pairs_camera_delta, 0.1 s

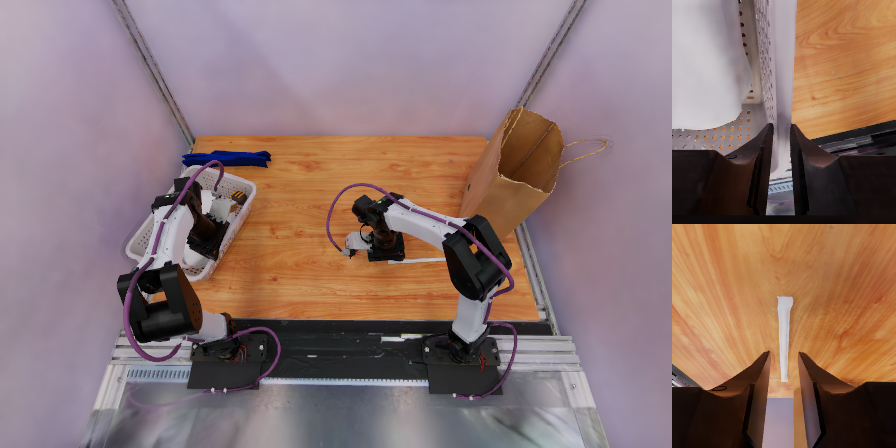R 180 88 989, 15 50 86, -5 -86 51, 28. L -340 84 935, 7 37 93, 93 31 -19, 15. Camera 954, -1 -51 -86

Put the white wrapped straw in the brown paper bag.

R: position x=+0 y=+4 z=+8 rotation rx=+0.3 ry=-0.1 rz=+0.0 grip=-1 | L: position x=+0 y=+2 z=+2 rotation rx=-0.4 ry=+0.2 rz=+0.0 grip=-15
